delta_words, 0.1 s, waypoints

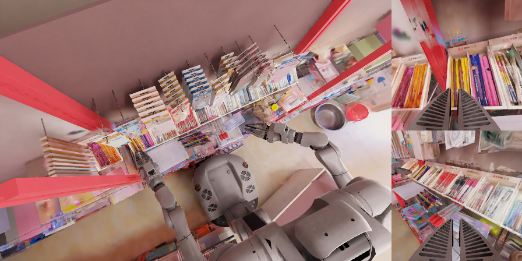R 291 957 250, -83 46 32, 38 3 93, 13. L -315 980 112, -58 38 72, 82 25 52, 14. Camera 1310, 0 97 24, 100 0 0

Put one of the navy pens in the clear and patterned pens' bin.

R left 57 down 10 near 9 tipaway 2 ccw 11 tipright 8 open 1 L down 2 near 2 ccw 1 close 1
